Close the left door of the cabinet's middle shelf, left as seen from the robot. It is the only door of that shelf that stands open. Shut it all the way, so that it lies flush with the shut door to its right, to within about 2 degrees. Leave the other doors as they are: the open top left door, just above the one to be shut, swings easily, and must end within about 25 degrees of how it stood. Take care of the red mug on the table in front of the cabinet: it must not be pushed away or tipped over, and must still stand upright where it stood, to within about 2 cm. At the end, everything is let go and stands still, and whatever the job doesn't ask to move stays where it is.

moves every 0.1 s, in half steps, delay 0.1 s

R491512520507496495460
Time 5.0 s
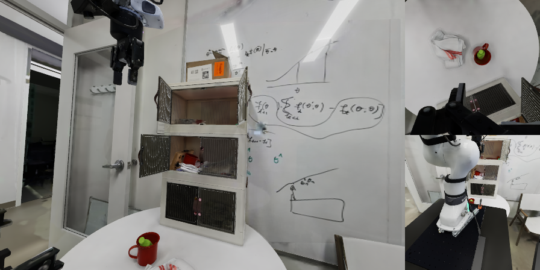C499 R446468350491598517423483561086e393377238

R481524539517494490460
R468538561524490484460
R456546573528488484460
R454548573528488484460
R454548573528488484460
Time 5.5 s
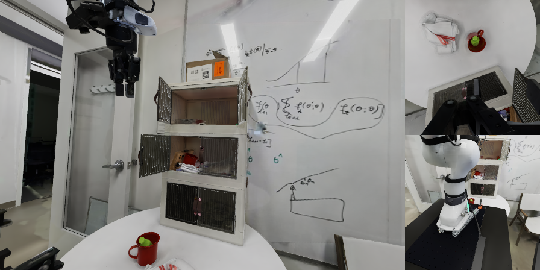C499 R442473359498596527419483556051e394377239

R456548573526488484460
R456550575526488484462
R456552575524488486472
R456554575522488487481
R456556577520490487490
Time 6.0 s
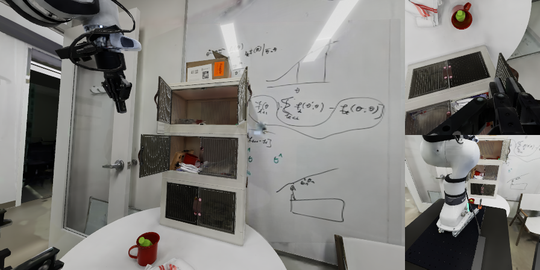C499 R433481372505590542414482548005e398375246

R456558577520490487500
R459560579519492489500
R459562579517492490500
R463564578515494490500
R467562583514496488500
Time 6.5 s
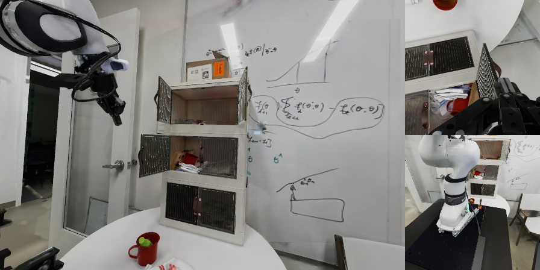C499 R424491384509584554410483541000e404372265

R470564587514498488500
R472566589512500488500
R472570589510500488500
R472572589510502488500
R476574588508504489500
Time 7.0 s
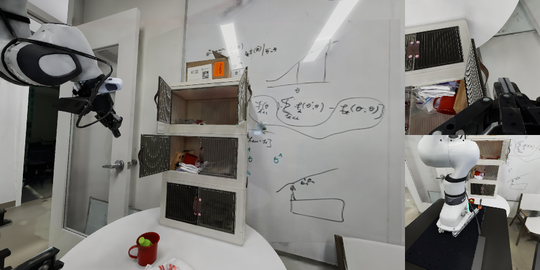C499 R417502396513579560409485539000e404376290

R480576588508506489500
R482578589508506489500
R490578588508508487500
R498580585506510485500
R502580585506512485500
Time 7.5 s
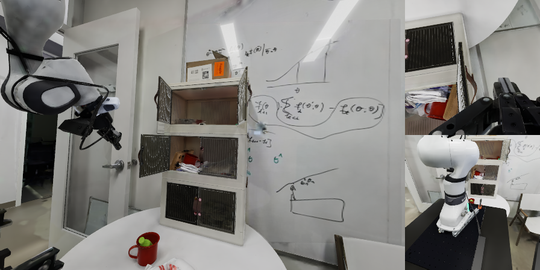C499 R412516409518576562410488542000e400388312

R508580586506514485500
R514580583506516483500
R517576578506516483500
R515556565506512485500
R516546558504512487500
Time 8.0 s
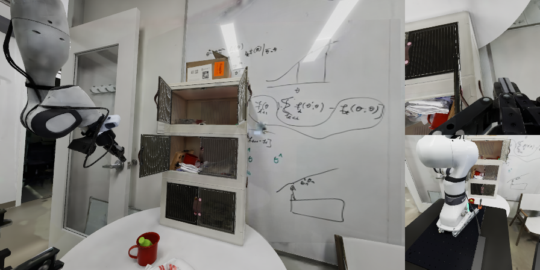C499 R412531420528575560413493550000e391403327

R521536550504512487500
R521530546505510489500
R516526540503508490500
R513524535501506492500e458548516
R510520531501506494500
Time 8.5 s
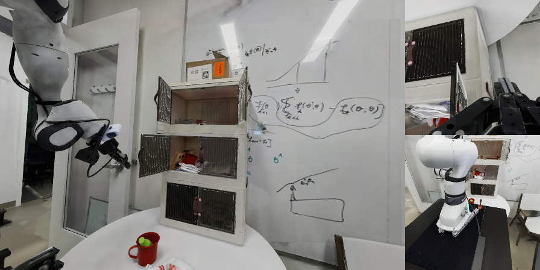C499 R415538426536572559417497556000e385413333

R506518527501504496500
R504516526499504496500
R505516523
R505514523499504496500
R503510520
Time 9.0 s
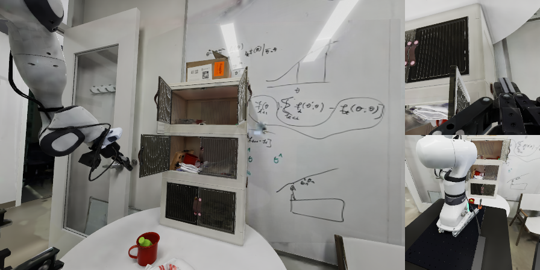C499 R417541428540571558419498558000e380419335

R500506516
R500504514
R500500512
R501498510
R499498508
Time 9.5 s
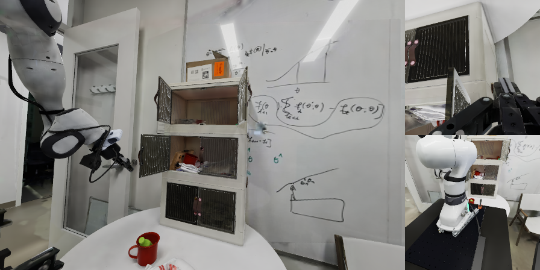C499 R417542430542570558420499559000e378422335

R499498508
R499500504
hold
hold
hold
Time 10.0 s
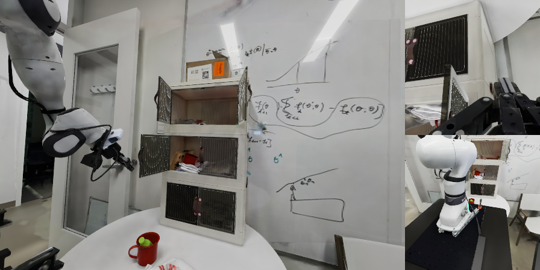C499 R417542431541571557419499559000e378422335

hold
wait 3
R527498492
R557496486500496500500
R583496476
R600494464500496502500
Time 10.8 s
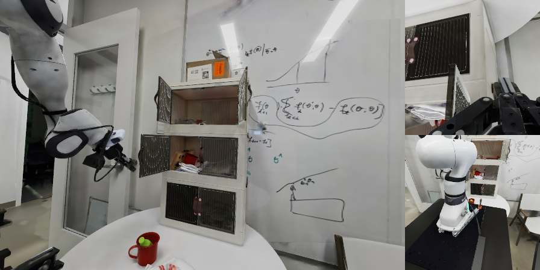C499 R421543431541570558418501558000e380422336

R597488456501496504500
R563480463503496506500
R500500500500500500500
R500500500500500500500
R488498504
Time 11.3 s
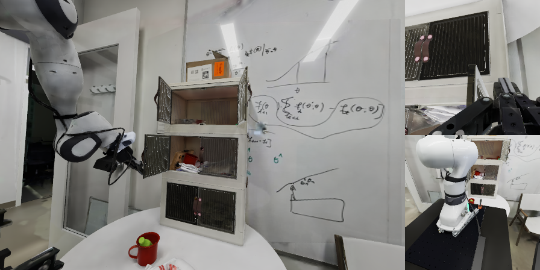C499 R432545428543571556418504558000e388422338

R482498505
R488500502
hold
hold
hold
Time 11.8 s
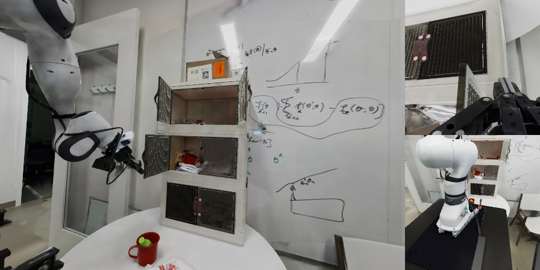C499 R430545429543571557418503558000e387422338

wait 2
R507502495
R515502490
R532502481500496500500
R545500473
R568498464503496504500
R579492460505496505500
R556486466505498507500
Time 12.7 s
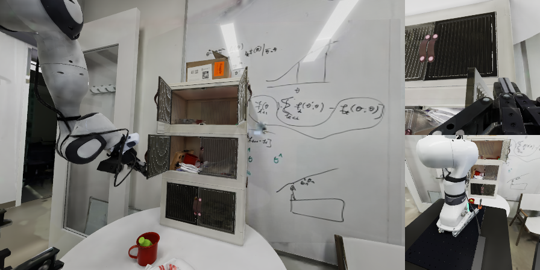C499 R438547427542571556417505555000e393422339

R557480472507498507500
R553472478507496509500
R552472483507494509500
R565470487507494509500e580470481
R572470494507494509500e580472479
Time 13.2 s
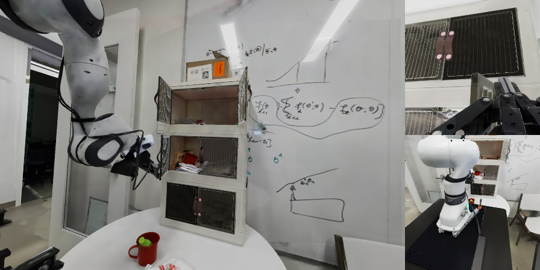C499 R453547424540571557416504553000e408421340

R564470497507496509500
R566472507505494507500
R565474519505494507500
R560476526503494508500
R562480538503492508500
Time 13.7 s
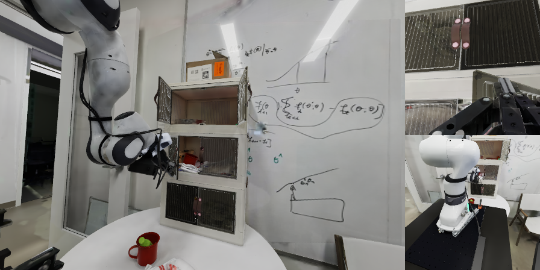C499 R469545425537571560414503550000e421420338

R560486550503492510500
R554490553503492510500
R551494561505492507500
R544500567505494507500
R536506566505494507500
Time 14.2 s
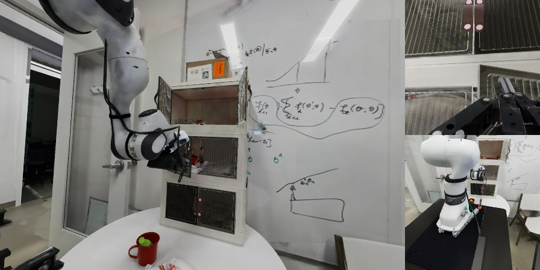C499 R483542432534571561411503546000e431421335

R527508559505494507500
R519506552505494505500
R514506544505496505500
R510504541505496505500
R505502536505496505500
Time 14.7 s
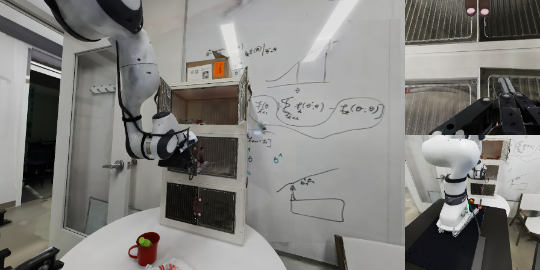C499 R489542440531571563410502543000e437426335

R503502532505498505500
R504502526503498506500
R502502526503498506500
R502500526503496506500
R501500522505498503500
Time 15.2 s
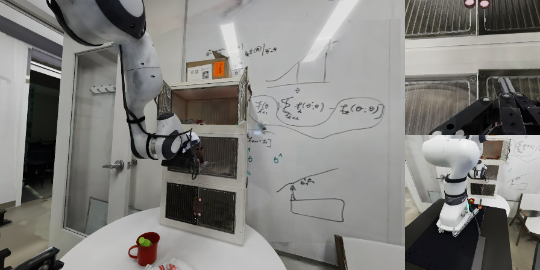C499 R491543445530572563409501542000e439429335

R500500516
R495500511
R493500509
R493500507
R495500507
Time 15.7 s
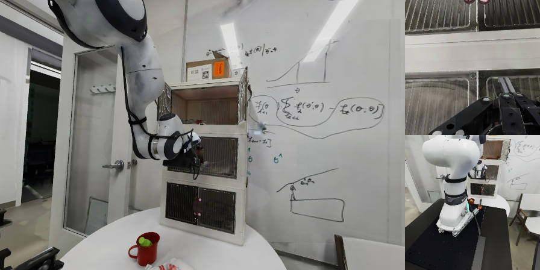C499 R491543446530571564409501541000e440430335

R497498505
R499498504
R499496504
R499496504
R501496504
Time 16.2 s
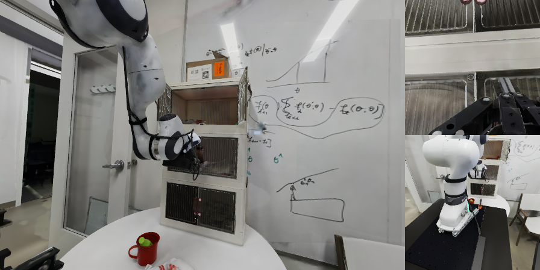C499 R491543447529571564409499541000e441431335

R501496504
R501496504
R501496504
R501496504
R501496504
R491482479500498500540
R483468454500498500540
R473434421500498500540
R460406391498500500540
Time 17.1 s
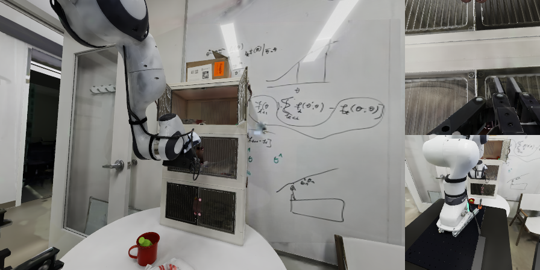C499 R491541446529570566409499541015e441429334

R458394373494500503540
R462418386492502503540
R463422384490502503540
R468450404490502503540
R475472421492500503532
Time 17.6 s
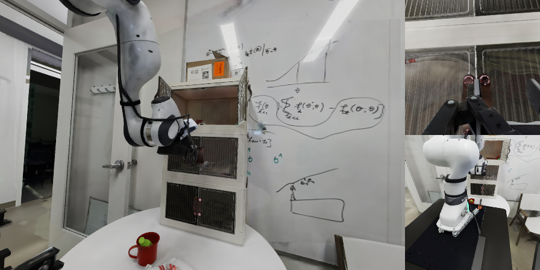C499 R487526436529568567409499541059e439414327

R481490438492500503523
R486500447494502503514
R490502455494502503505
R490500459
R491500463
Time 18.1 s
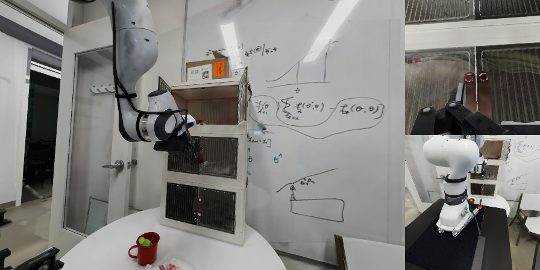C499 R485523431528569566409499540087e438408324

R492502469
R493506479
R496508488
R499506496
R502506502
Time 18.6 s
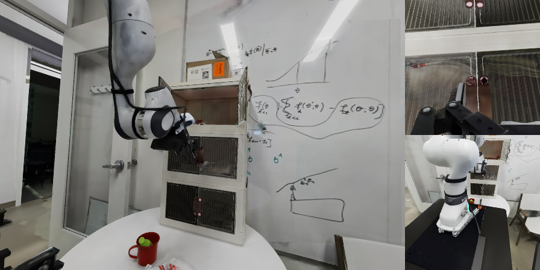C499 R484523427528571565409499541087e437405322

R503504504
R505502503
R505502505
R505502505
R503502506
R503502506
R503502506
R503502506
R503504504
R501504504
R500506502
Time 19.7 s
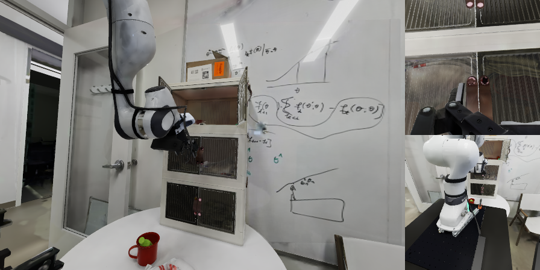C499 R484523427528571565409499541087e437405322

R500506502
R500504502
hold
hold
hold
hold
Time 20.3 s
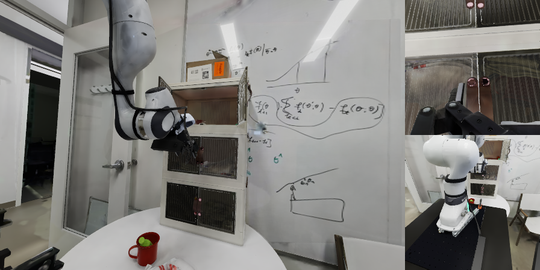C499 R484524427528571565409499541087e437406323

hold
hold
hold
hold
hold
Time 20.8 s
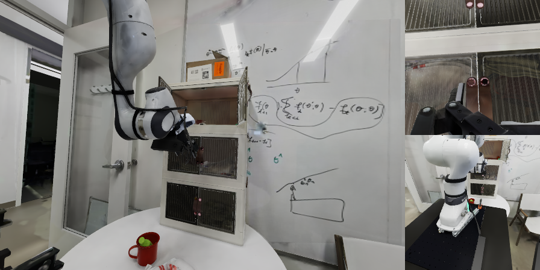C499 R484523427528571565409499541087e437406323

done
